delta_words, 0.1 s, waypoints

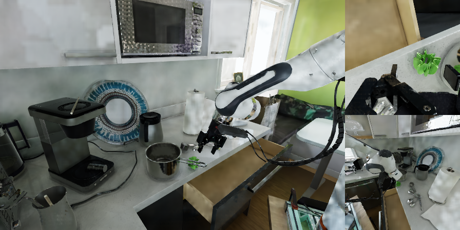R 160 455 683, -34 94 -6, -88 -34 -32, 76. Camera 547, 0 36 93, 100 0 0

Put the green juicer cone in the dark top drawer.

R left 22 down 3 away 5 ccw 5 tipright 2
